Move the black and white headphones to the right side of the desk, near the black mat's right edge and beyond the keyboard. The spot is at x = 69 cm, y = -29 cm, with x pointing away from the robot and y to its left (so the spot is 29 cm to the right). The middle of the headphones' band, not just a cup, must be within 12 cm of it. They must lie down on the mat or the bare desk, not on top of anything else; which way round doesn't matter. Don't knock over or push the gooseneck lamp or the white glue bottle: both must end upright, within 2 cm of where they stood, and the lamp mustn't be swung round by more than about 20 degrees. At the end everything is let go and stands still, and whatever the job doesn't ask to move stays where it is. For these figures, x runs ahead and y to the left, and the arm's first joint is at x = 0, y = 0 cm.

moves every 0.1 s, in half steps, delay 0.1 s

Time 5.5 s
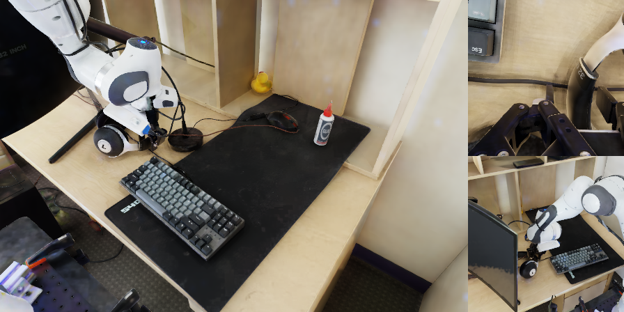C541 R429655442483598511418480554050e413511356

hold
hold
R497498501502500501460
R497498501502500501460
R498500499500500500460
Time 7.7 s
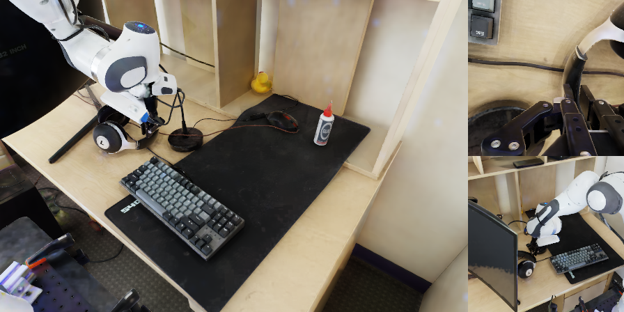C541 R429642444482597514418478553011e410505350

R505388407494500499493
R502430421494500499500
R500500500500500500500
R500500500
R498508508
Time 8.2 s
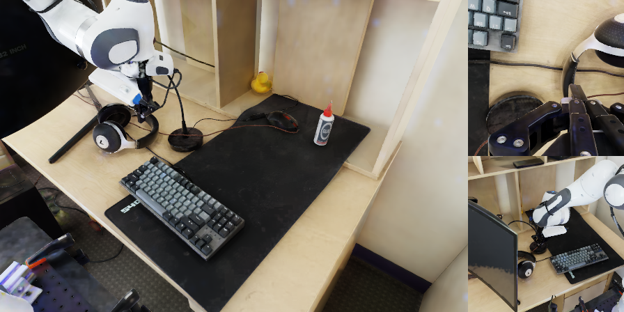C541 R431627436482597514419478554001e406495337

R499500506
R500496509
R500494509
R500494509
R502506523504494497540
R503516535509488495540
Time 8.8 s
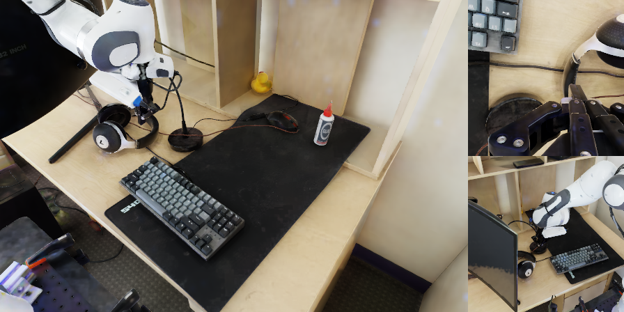C541 R431628436482597514419477554002e407496338

R505540554516478490540
R504560566522470486532
R500580569522468486522
R497586561519472489513
R499570548512480493500
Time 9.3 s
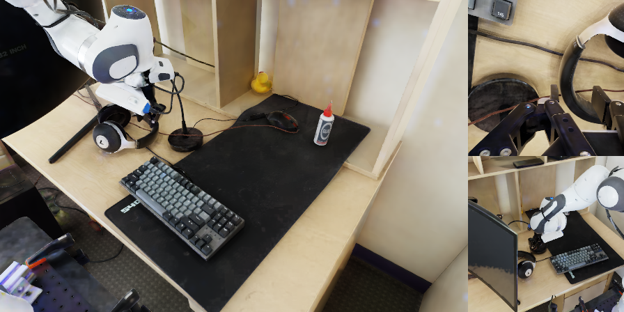C541 R431635444487596523411479539043e409500344

R500562538508486497500
R500552533504492500500
R498544528
R497540525
R496530522
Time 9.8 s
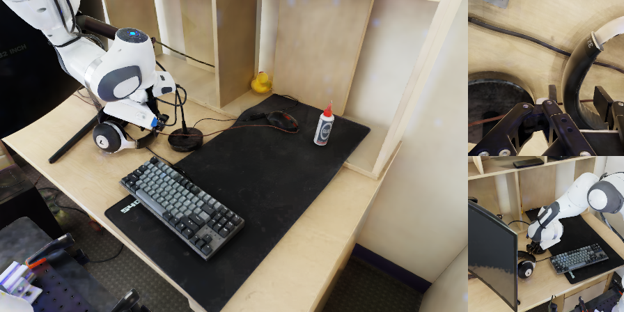C541 R431646449488596526408480533044e412507351

R497526521
R496522518
R496520518
R496522518
R496522518
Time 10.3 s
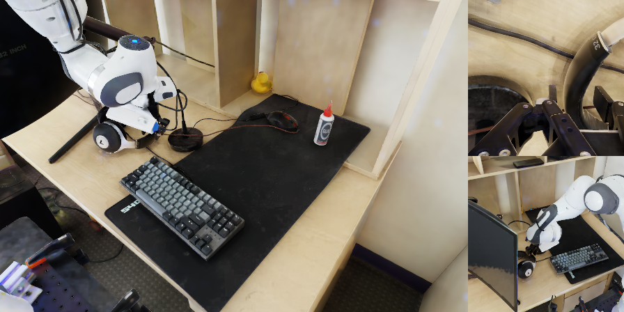C541 R430651450488596526408480533044e414510354

R495522515
R496516513
R496510513
R497506512
R497502512
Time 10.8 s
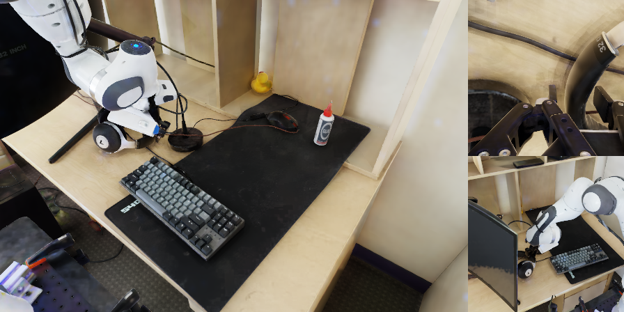C541 R430653451488596526408479533044e414512356

R497502510
R496502509
R497504507
R497504505
hold
hold
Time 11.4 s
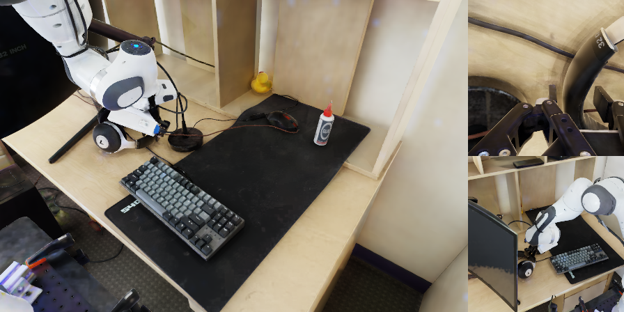C541 R430654452487596526407479532044e414512357

hold
hold
hold
R501498498500500500460
R501498498500500500460
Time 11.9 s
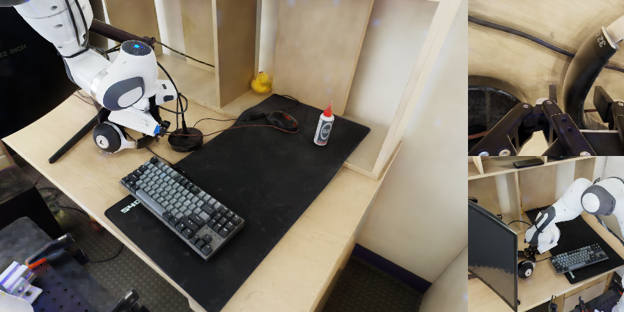C541 R430654453487596526407479532043e415513357

R501498498500500500460
R501498498500500500469
R499498497500500500479
R499498497500500500483
R499498497500500500484
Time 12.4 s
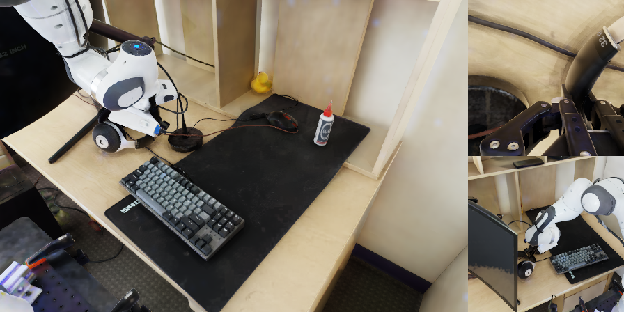C541 R430654453487596526408479532017e415513357

R499498497500500500484
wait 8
R500482496
R498464495
R497432488
R497404483
R493384468
R491376454
R489382435
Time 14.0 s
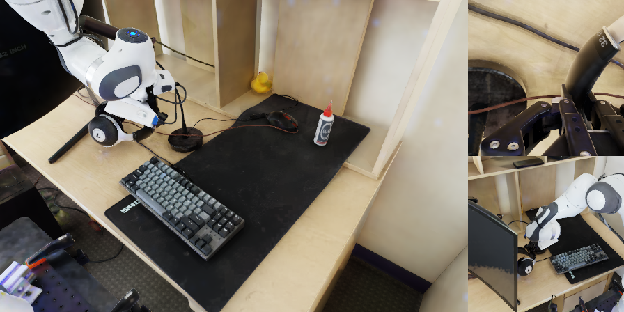C541 R430644452488595528407479530017e412507351

R487392421495504502490
R484410413495504502490
R482422412496504503490
R487446434
R489462457
